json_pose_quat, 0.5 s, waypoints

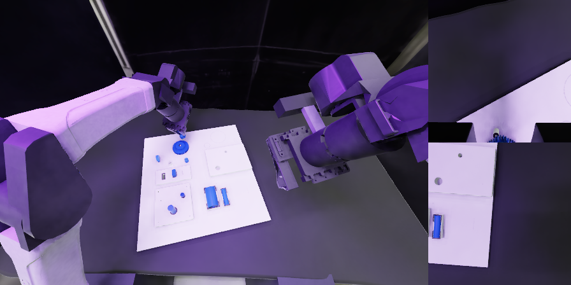R 248 -200 185, 28 8 -96, 29 -96 1, 74. L 476 106 62, 42 -13 -90, -28 -96 0, 13. Camera 121 -17 510, 57 0 -82, 1 -100 0
{"right": {"position": [0.248, -0.200, 0.185], "rotation": [0.018, -0.978, -0.144, -0.147], "gripper": 0.074}, "left": {"position": [0.476, 0.106, 0.062], "rotation": [0.034, 0.965, -0.139, 0.221], "gripper": 0.013}}

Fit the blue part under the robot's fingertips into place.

{"right": {"position": [0.248, -0.199, 0.185]}, "left": {"position": [0.482, 0.111, 0.056], "rotation": [0.030, 0.964, -0.136, 0.228], "gripper": 0.000}}
